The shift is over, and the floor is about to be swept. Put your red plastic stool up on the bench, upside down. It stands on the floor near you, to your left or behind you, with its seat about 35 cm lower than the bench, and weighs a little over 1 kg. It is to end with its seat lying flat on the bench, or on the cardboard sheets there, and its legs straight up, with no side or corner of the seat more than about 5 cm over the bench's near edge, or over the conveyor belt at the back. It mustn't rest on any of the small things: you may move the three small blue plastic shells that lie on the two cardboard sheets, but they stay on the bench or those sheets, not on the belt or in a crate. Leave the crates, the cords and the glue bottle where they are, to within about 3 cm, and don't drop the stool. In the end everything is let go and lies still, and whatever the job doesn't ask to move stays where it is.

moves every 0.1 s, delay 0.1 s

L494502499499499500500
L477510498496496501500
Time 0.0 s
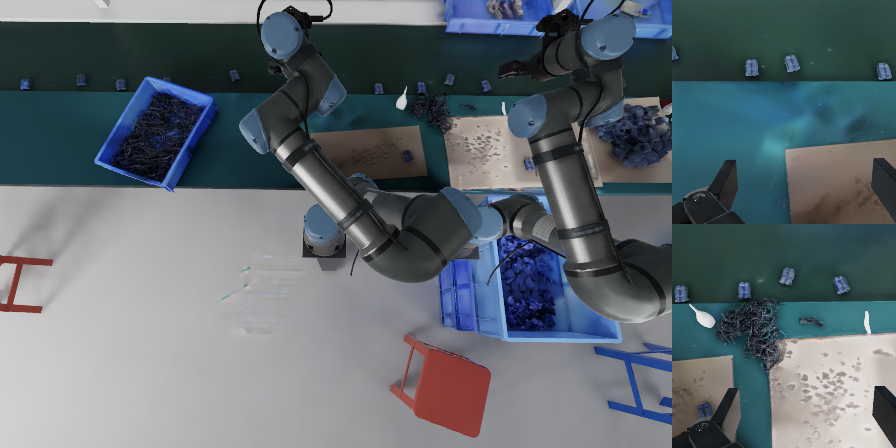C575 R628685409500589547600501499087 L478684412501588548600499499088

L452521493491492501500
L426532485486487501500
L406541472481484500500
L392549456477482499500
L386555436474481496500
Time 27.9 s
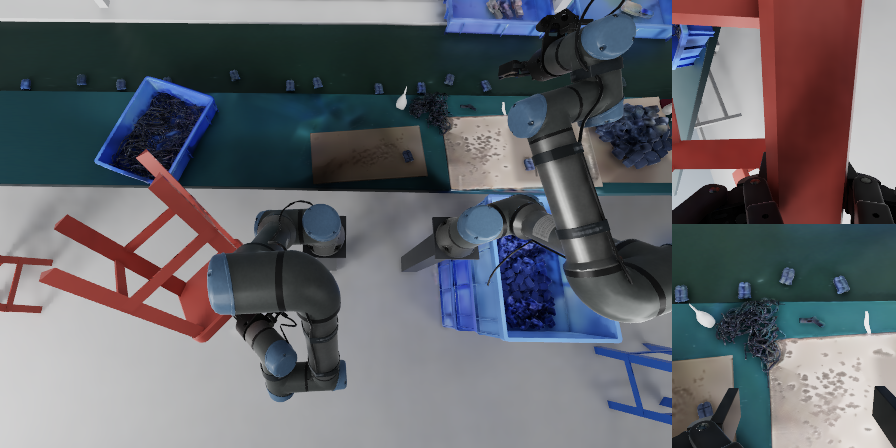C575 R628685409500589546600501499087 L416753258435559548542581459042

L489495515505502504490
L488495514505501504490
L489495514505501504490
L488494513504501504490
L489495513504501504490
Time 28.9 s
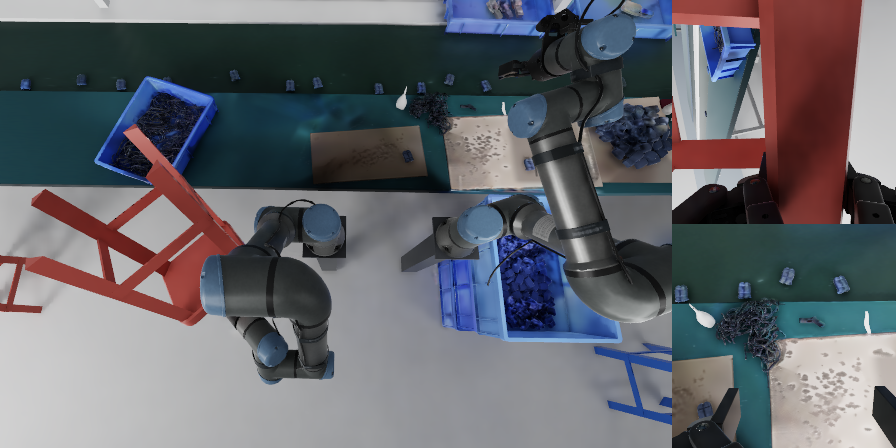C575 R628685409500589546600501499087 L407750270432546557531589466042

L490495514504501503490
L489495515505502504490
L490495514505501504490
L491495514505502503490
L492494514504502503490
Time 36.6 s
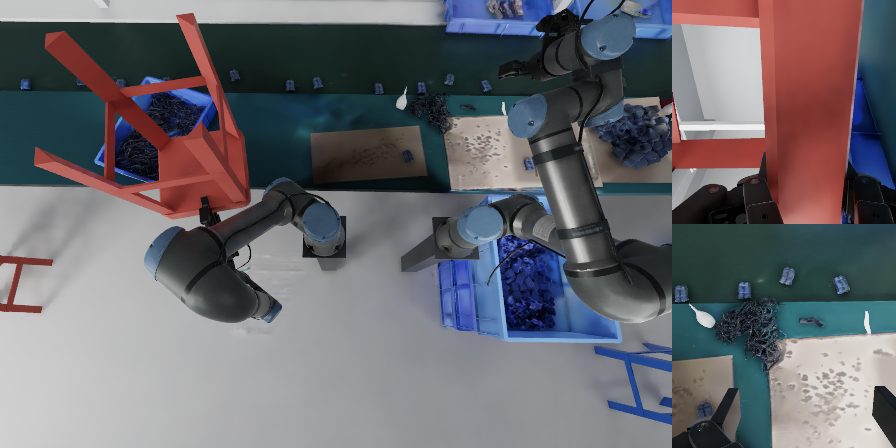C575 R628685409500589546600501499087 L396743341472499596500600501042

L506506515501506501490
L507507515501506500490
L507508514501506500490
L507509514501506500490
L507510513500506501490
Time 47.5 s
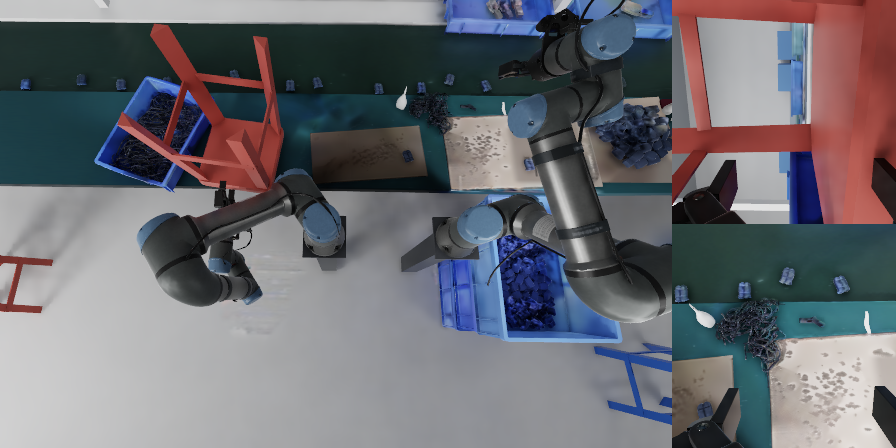C575 R628685409500589546600501499087 L402766363503497600501600503088

L499489489
L499489489
L500493493
L500496497
hold
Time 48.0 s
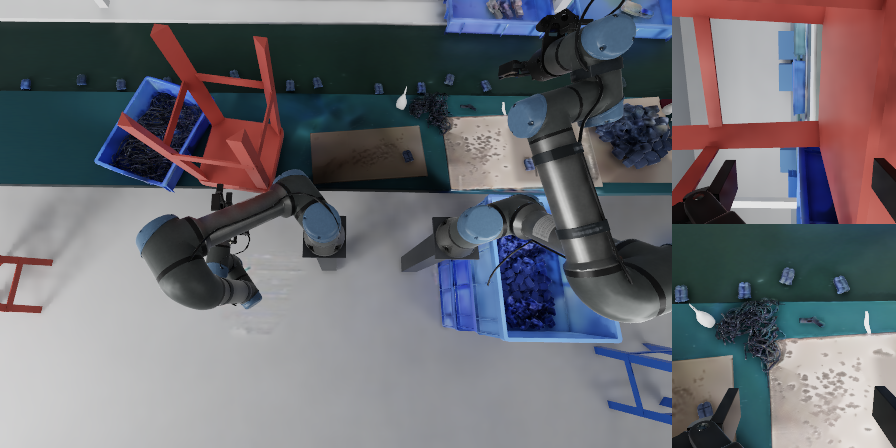C575 R628685409500589546600501499087 L402763360503497600501600503088

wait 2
L494490485
L484470459
L480462448
L488474466
L497492489
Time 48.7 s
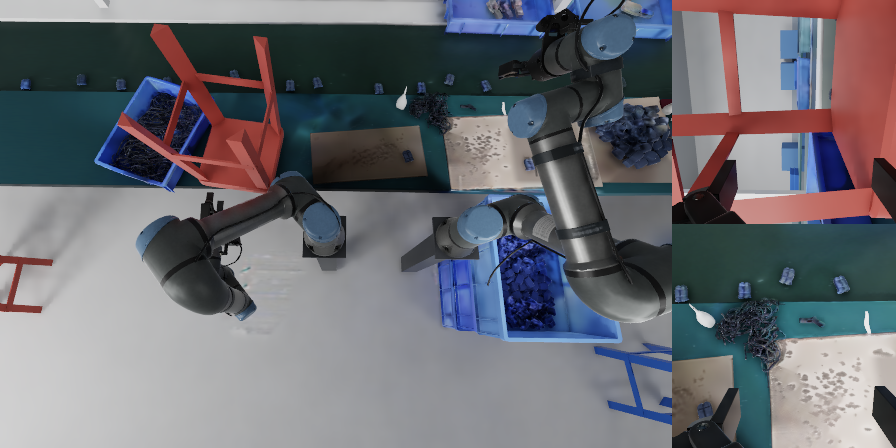C575 R628685409500589546600501499087 L397753346503497600501600503088

hold
hold
hold
hold
hold
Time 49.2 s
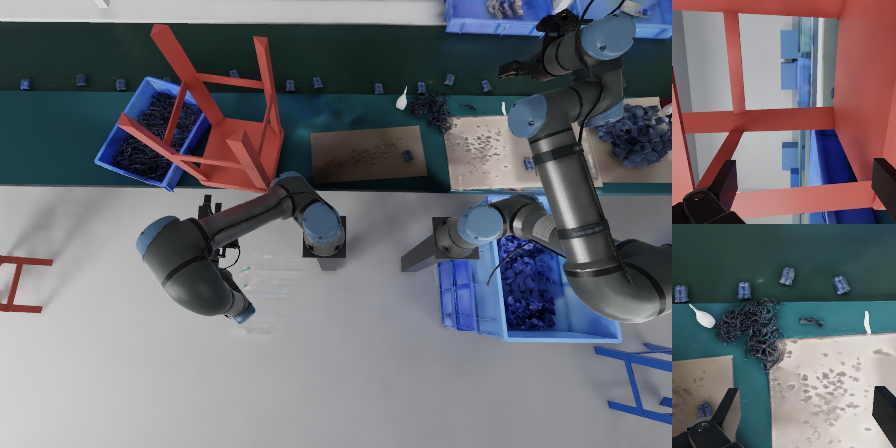C575 R628685409500589546600501499087 L397753346503497600501600503088

hold
hold
hold
hold
hold
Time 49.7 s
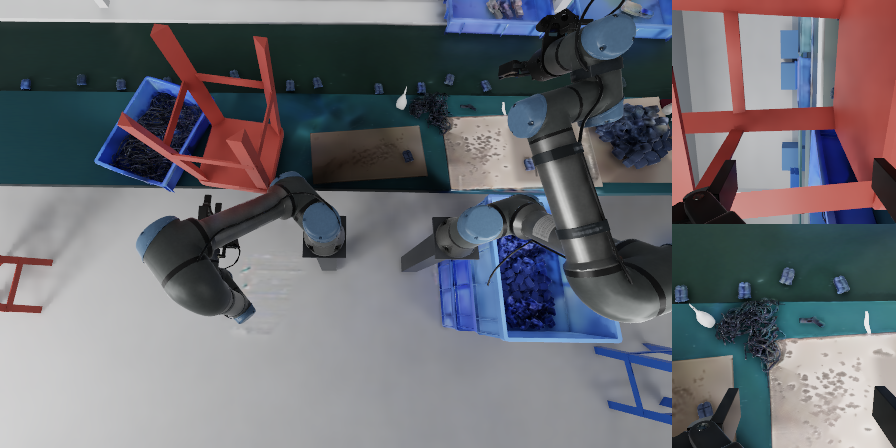C575 R628685409500589546600501499087 L397753346503497600501600503088

hold
hold
hold
hold
hold
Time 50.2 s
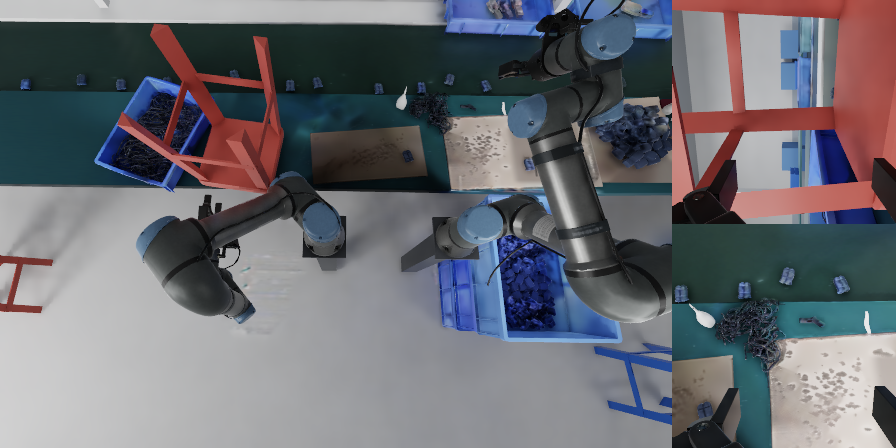C575 R628685409500589546600501499087 L397753346503497600501600503088

done
